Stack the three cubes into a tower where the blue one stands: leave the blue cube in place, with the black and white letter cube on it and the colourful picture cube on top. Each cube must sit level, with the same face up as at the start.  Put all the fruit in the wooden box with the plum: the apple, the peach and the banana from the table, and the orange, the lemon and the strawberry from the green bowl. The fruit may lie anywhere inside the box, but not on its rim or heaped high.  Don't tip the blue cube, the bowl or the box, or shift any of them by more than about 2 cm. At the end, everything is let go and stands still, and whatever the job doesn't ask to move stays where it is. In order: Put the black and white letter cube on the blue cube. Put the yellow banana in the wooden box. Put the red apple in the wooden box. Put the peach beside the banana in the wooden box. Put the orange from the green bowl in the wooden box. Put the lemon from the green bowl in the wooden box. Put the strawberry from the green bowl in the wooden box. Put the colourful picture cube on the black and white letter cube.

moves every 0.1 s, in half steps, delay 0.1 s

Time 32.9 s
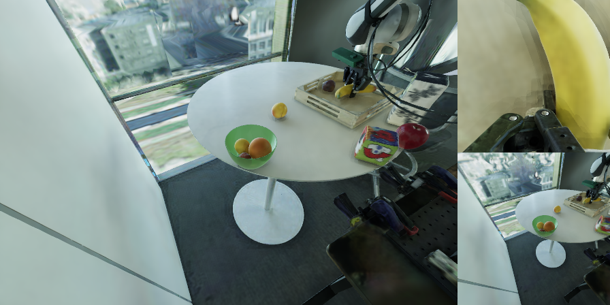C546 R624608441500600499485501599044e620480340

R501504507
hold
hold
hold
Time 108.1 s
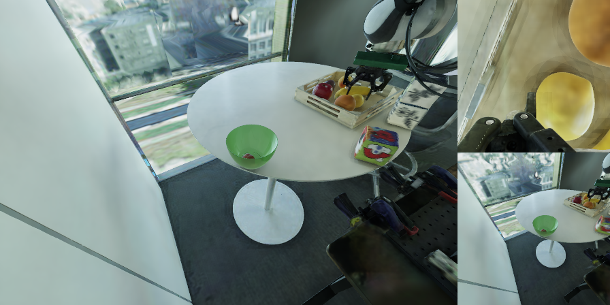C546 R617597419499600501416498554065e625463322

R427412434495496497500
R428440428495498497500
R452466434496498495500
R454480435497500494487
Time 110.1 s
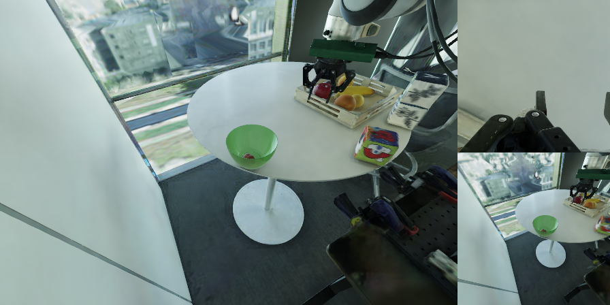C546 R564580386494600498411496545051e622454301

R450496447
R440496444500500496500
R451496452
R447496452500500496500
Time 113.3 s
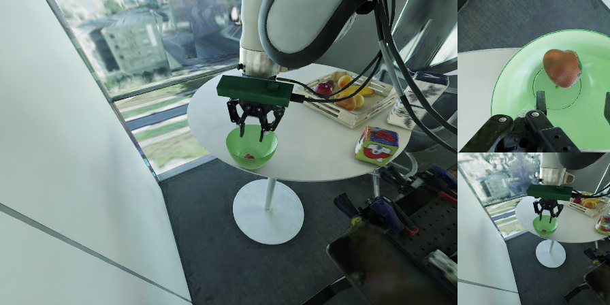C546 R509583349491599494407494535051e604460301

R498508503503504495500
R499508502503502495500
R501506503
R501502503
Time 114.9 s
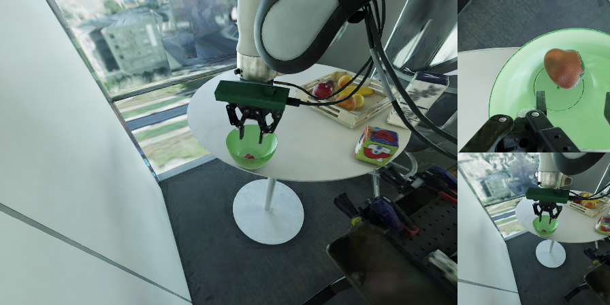C546 R509586349493599492406496535051e602461303

R496580500478490522500
R490570497481492522500
R487548495488494518500
R485538494494498515500
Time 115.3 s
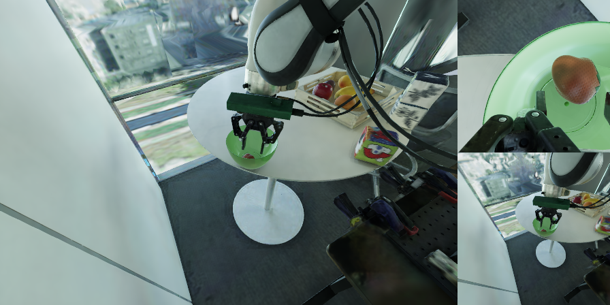C546 R510597349487597482405493531051e600465308

R483528493496500511500
R483526493500500509500
R486518497500500509500
R487518499500502509500
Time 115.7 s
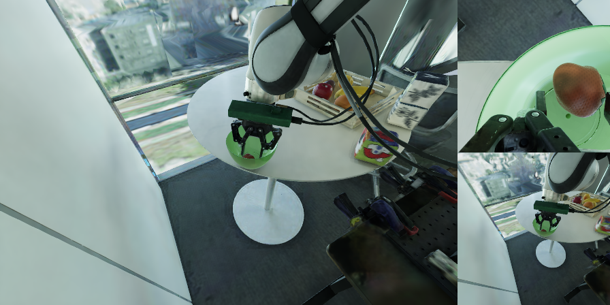C546 R509601348485597480405492530051e598467310

R488520500500502509500
R488522500498502508500
R489522499498502508500
R488522498498502508500
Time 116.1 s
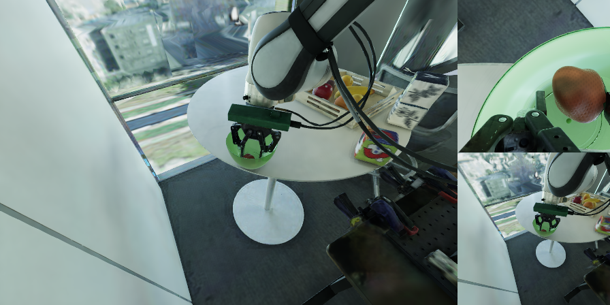C546 R508603347485597480405492530051e597468311

R487516499500502509500
R487510502500500509500
R487506502500500509500
R489504503501502507500
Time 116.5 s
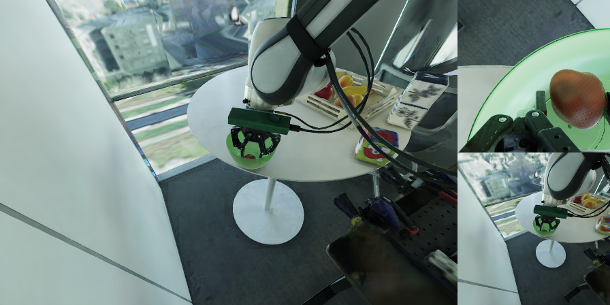C546 R508605347485597480405492530051e596469312

R489504503499502506500
R489504503499502506500
R490504501499502506500
R495504502
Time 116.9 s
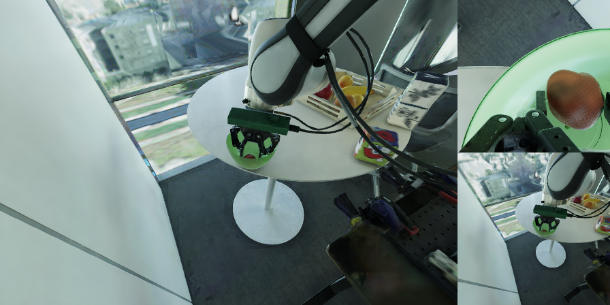C546 R507605347484597480405490530051e596469312

hold
hold
hold
hold
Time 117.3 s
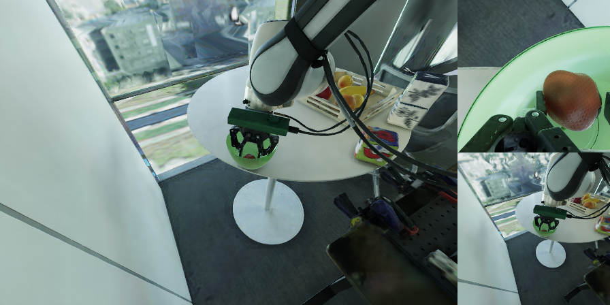C546 R506606348482596479405489531051e596469313

hold
hold
R501498498500500500460
R501498498500500500460
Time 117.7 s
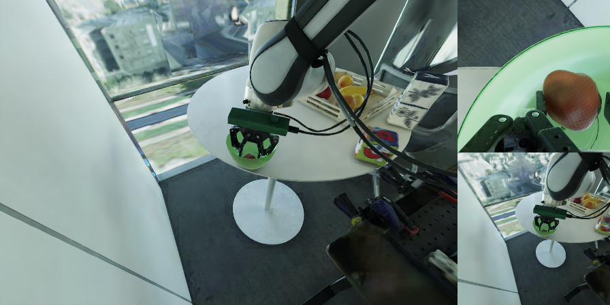C546 R506606348482596479405489531050e596469313

R503498499500500500460
R503498499500500500460
R503498499500500500460
R503498499500500500460
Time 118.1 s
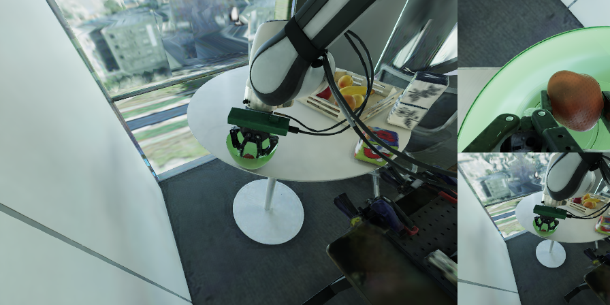C546 R506606347482596479406489531044e596469313

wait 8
R501484498
R501470498
R502442501
R504418500499502497490
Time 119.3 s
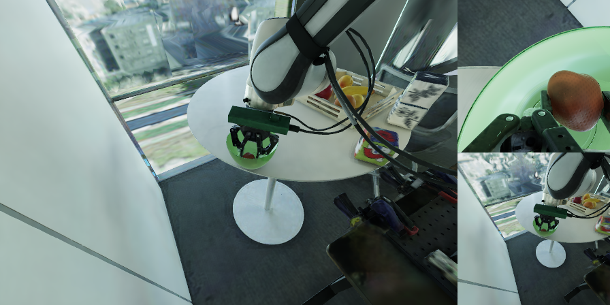C546 R506604348481596480406488531044e597468312

R529392509498514495490
R555376521498528492490
R577394534498534492490
R591418537499534490490
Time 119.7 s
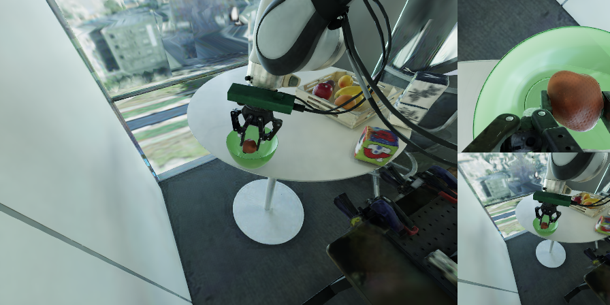C546 R509590351480596481408488536044e603463307

R594442537496532491490
R572466522496526491490
R570478523495524493490
R569482527495526493490
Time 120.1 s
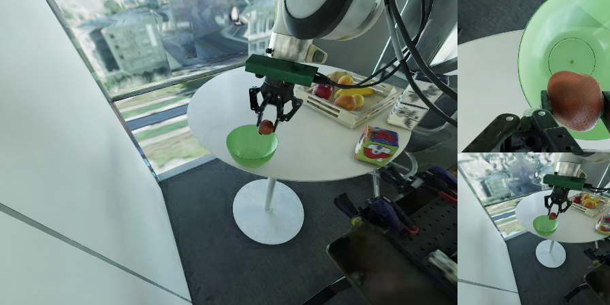C546 R521581357480597484413490548044e612457302

R579484535496528491490
R565484527497524494490
R568486529497524494490
R572488531497526494490
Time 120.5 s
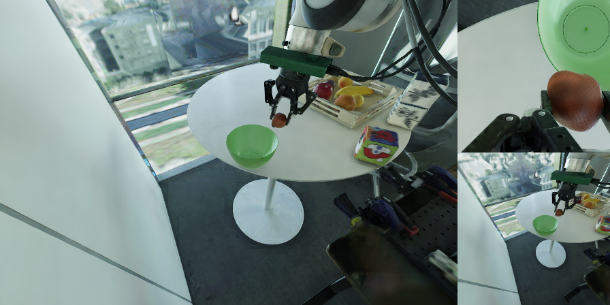C546 R531580363480597486419492558044e616455300

R580488538496528491490
R564490529497522494490
R568490531498524492490
R571492533498524492490
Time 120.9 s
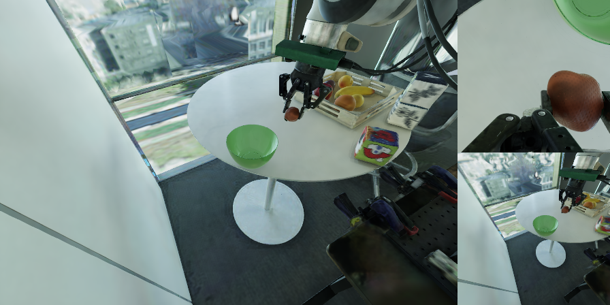C546 R541579368480597488426493567044e620454299

R581492540498528492490
R567492533498522492490
R570494535498522492490
R574494537499524490490
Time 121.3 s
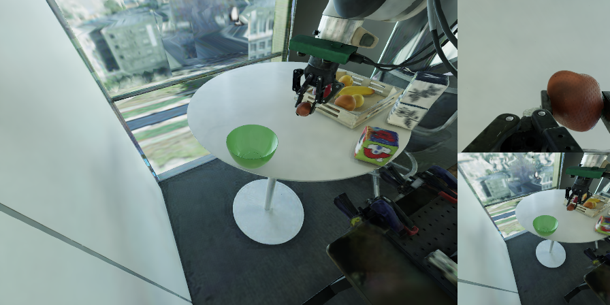C546 R551579374480597489434495575044e623453298

R582494541497526489490
R567494535499522490490
R571492537499522490490
R574492539499524490490
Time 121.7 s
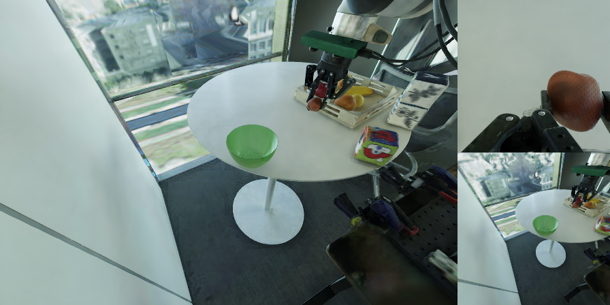C546 R561579379480598491442496582044e625453298

R586494543498526487490
R570494535497520489490
R572494536497520489490
R574494539497522489490
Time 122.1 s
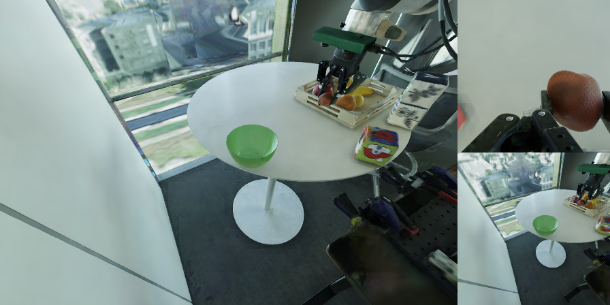C546 R572579385481598493452497587044e627452298

R585492545497526489490
R569492536499522490490
R572492540497522489490
R573492541497524489490
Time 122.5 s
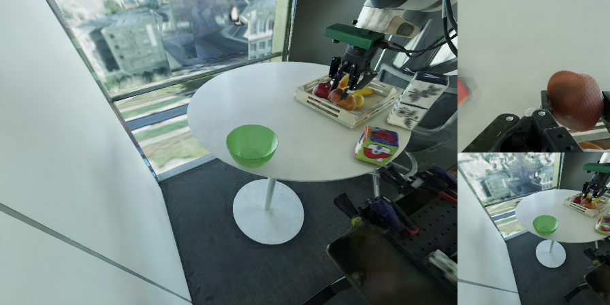C546 R582579391482598495461498592044e629452299

R581492548497526489490
R566492542497520489490
R570492546497522489490
R572492552497524489490
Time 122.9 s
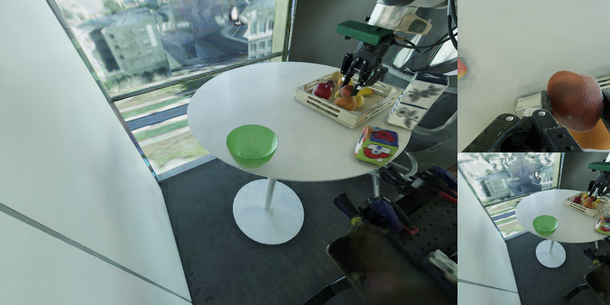C546 R592579395483599496472499596044e631452300

R581494557495528488490
R562496549494520490490
R567502551495522488490
R570504555495524488490
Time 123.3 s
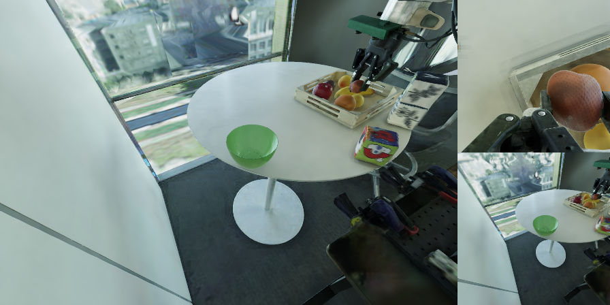C546 R602578400484599498483499598044e632453301

R575506558493526487490
R584508563493530487490
R589512566494532485490
R579512560494530485490
